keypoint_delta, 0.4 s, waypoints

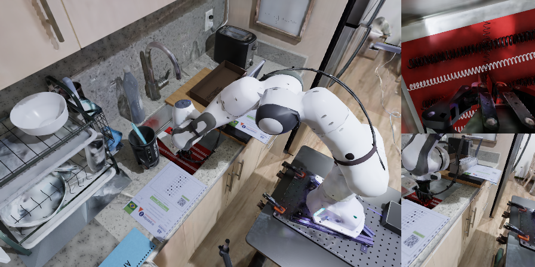R -94 1048 724, -6 99 -8, -64 2 77, 9. Camera 1074, 0 77 64, 100 0 0

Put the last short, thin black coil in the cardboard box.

R498504502492501509503500495
